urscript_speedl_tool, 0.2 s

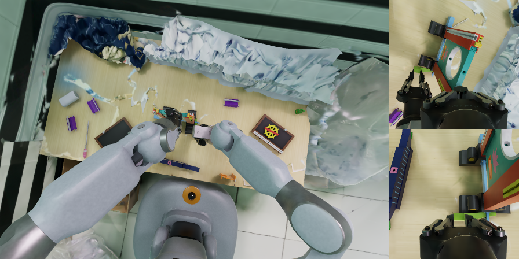R -6 945 33, -34 94 3, 13 2 99, 22. L -59 749 106, 19 91 37, -20 -33 92, 0. Camera 987, -1 100 6, 100 1 0

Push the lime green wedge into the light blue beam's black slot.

speedl(in_tool([0.001, 0.033, 0.001, 0.00, 0.00, 0.00]), a=5) # right
rq_move(255) # right
speedl(in_tool([0.000, 0.000, 0.000, 0.00, 0.00, 0.00]), a=5) # left
rq_move(255) # left
